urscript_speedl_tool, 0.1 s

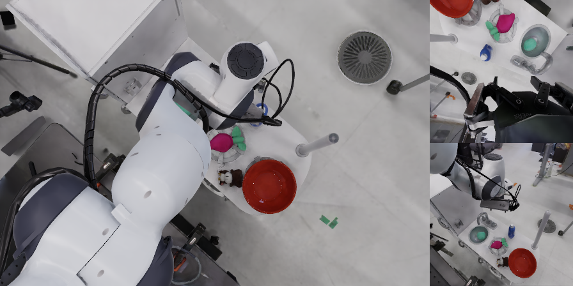R 52 1076 235, -1 99 10, -96 -4 27, 88. Camera 1289, 0 100 7, 100 0 0

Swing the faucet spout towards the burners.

speedl(in_tool([-0.012, 0.250, 0.093, -0.01, 0.13, -0.12]), a=5)
rq_move(0)
